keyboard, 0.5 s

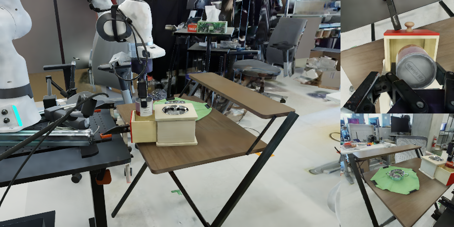R -95 340 954, 3 100 0, -8 0 100, 65. Camera 486, 0 37 93, 100 0 0

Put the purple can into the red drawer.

> d1 f16 x40
